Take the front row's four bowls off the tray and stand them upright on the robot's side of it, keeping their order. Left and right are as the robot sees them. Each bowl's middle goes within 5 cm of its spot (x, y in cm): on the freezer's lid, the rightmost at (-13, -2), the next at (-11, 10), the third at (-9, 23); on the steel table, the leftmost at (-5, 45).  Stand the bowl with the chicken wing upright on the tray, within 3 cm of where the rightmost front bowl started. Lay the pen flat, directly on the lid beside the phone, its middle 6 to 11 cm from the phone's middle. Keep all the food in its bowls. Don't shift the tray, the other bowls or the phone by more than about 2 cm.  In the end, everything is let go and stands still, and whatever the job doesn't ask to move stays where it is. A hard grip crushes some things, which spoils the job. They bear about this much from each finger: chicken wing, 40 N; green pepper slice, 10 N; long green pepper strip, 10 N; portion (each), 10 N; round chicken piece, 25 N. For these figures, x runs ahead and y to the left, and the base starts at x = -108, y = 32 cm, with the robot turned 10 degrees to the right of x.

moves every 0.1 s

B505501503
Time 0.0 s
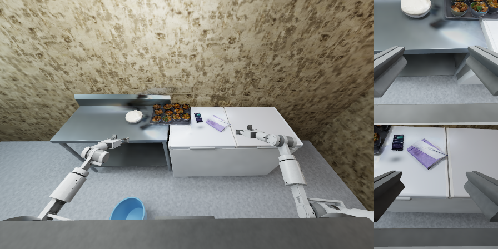C547 R608686408500566575600499501075e613641267 L379699400502567574600500498075e374642259 E500547

L504497502 B510501501
L504497502 B515501501
L502498501 B518502501
B520502500
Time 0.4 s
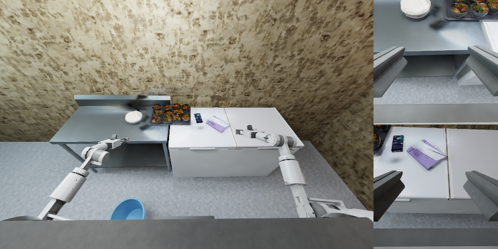C547 R608686408500566575600499501075e613641267 L379699400502567574600500498075e374642259 E500547

B520503500
B520503500
B520503500
B520503500
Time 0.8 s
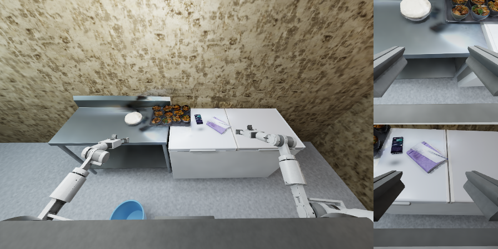C547 R608686408500566575600499501075e613641267 L379699400502567575600500498075e374642259 E500547

B520503501
B520504500
B520504500
B520504501
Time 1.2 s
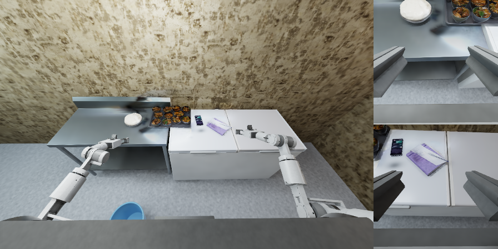C547 R608686408500566575600499501075e613641267 L379699400502567575600500498075e374642259 E500547

B520504501
B520503500
B520503500
B520503501
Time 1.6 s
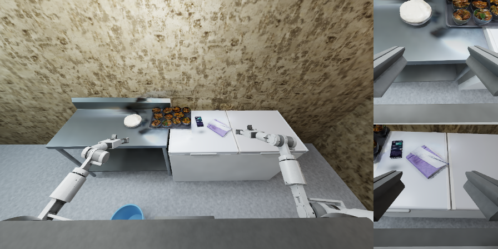C547 R608686408500566575600499501075e613641267 L379699400502567575600500498075e374642259 E500547

B520503501
B520504500
B520504500
B520504501
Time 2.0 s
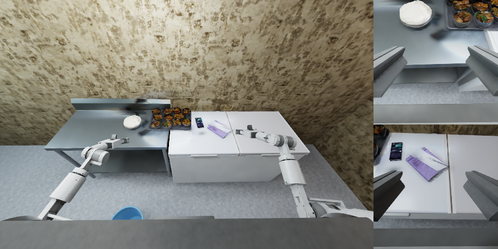C547 R608686408500566575600499501075e613641267 L379699400502567575600500498075e374642259 E500547

B520504501
B520503501
B520503501
B520503500
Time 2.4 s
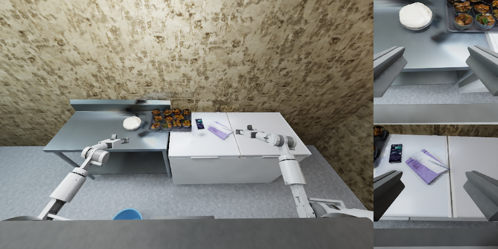C547 R608686408500566575600499501075e613641267 L379699400502567575600500498075e374642259 E500547

B520503500
B520504501
B520504501
B520504501
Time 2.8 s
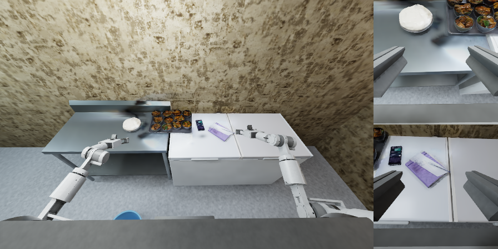C547 R608686408500566575600499501075e613641267 L379699400502567575600500498075e374642259 E500547

B520504501
B520503501
B520503501
B520503501
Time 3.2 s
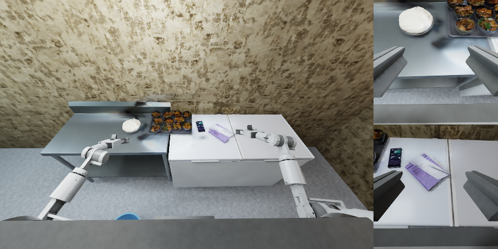C547 R608686408500566575600499501075e613641267 L379699400502567575600500498075e374642259 E500547

B520503501
B520504501
B520504501
B520504501
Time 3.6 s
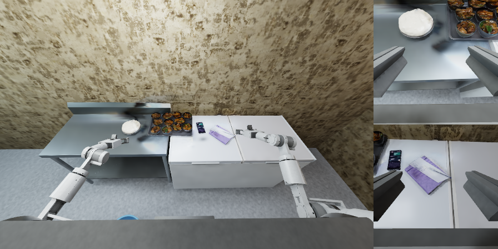C547 R608686408500566575600499501075e613641267 L379699400502567575600500498075e374642259 E500547

B520504501
B520503501
B520503501
B520503501
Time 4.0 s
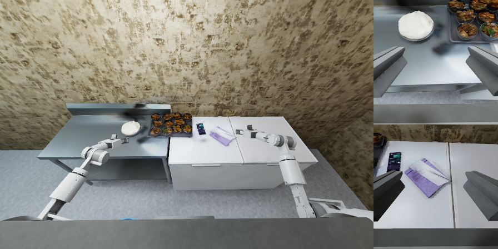C547 R608686408500566575600499501075e613641267 L379699400502567575600500498075e374642259 E500547

B520503501
B520504501
B520504501
B520504501
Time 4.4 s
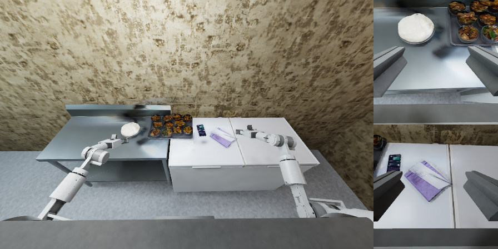C547 R608686408500566575600499501075e613641267 L379699400502567575600500498075e374642259 E500547

B520504501
B520503501
B520503501
B520503501
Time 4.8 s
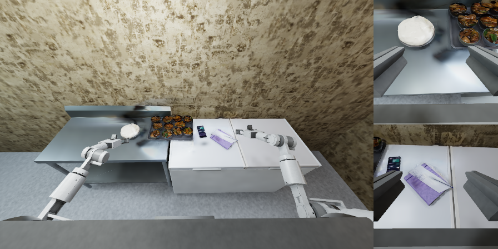C547 R608686408500566575600499501075e613641267 L379699400502567575600500498075e374642259 E500547

B520503501
B520504501
B520504501
B520504501
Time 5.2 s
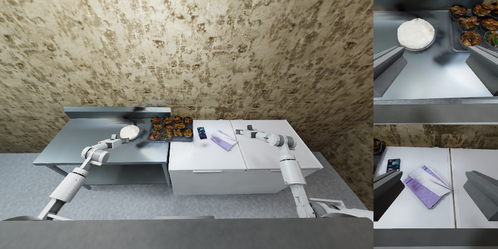C547 R608686408500566575600499501075e613641267 L379699400502567575600500498075e374642259 E500547

B520504501
B520503501
B520503501
B520503501
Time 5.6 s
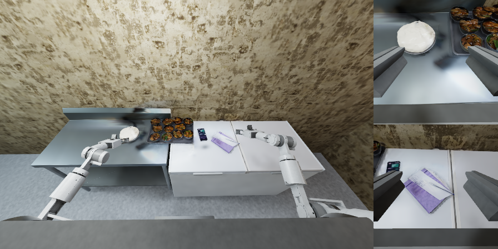C547 R608686408500566575600499501075e613641267 L379699400502567575600500498075e374642259 E500547

B520503501
B519504502
B520504502
B520504501
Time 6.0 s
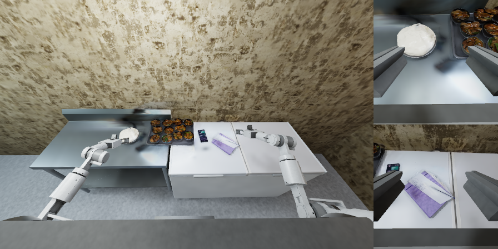C547 R608686408500566575600499501075e613641267 L379699400502567575600500498075e374642259 E500547

B520504501
B520503501
B520503501
B520503501
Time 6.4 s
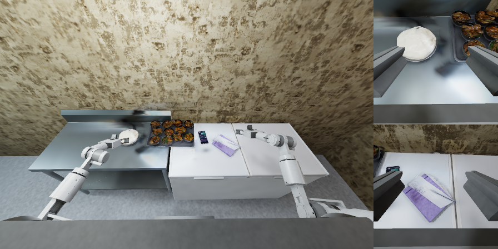C547 R608686408500566575600499501075e613641267 L379699400502567575600500498075e374642259 E500547

B520503501
B520504501
B520504501
B520504501
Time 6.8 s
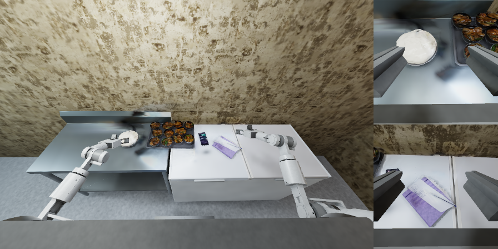C547 R608686408500566575600499501075e613641267 L379699400502567575600500498075e374642259 E500547

B520504501
B520503501
B520503501
B520503501
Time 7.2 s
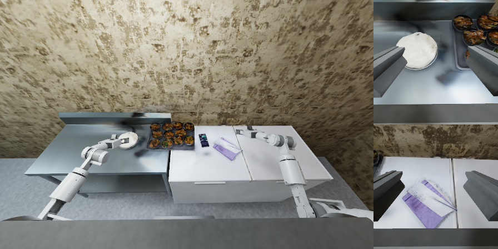C547 R608686408500566575600499501075e613641267 L379699400502567575600500498075e374642259 E500547

B520503502
B520504501
B520504501
B520504501
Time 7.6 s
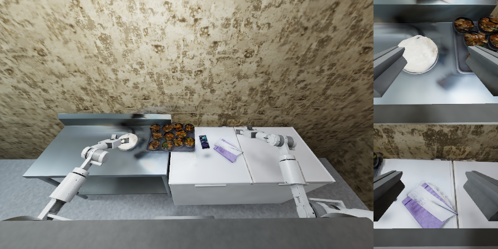C547 R608686408500566575600499501075e613641267 L379699400502567575600500498075e374642259 E500547

B520504501
B520503501
B520503501
B520503501
